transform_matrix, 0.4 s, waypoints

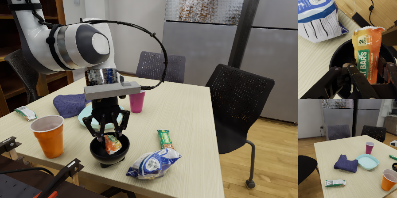R 349 -121 79, -24 -24 -94, -72 69 0, 37. Camera -2 -345 421, 86 28 -43, 33 -94 5
matrix: -0.650 -0.721 -0.240 0.349 -0.678 0.693 -0.244 -0.121 0.342 0.004 -0.940 0.079; gripper: 0.037

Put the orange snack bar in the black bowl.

matrix: -0.653 -0.717 -0.244 0.344 -0.675 0.697 -0.243 -0.122 0.344 0.006 -0.939 0.069; gripper: 0.000
